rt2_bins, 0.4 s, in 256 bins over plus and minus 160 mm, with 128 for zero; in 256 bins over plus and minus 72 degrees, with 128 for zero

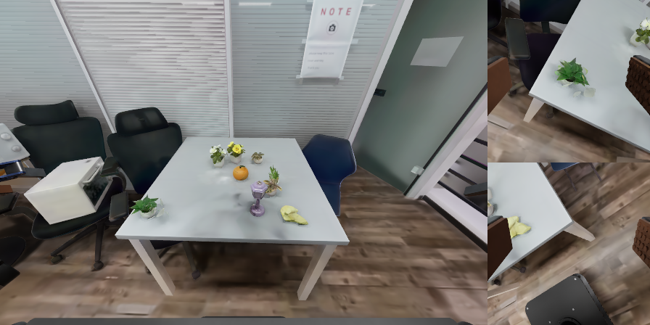R 249 -507 408, 57 -1 -82, -51 -79 -34, 75. L 325 530 405, 78 2 -62, 31 -88 35, 75. Base. Camera 14 -1 668, 83 0 -55, 0 -100 0

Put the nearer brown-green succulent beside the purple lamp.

0 128 128 128 128 128 128 1 128 128 128 128 128 128 0 143 121 128
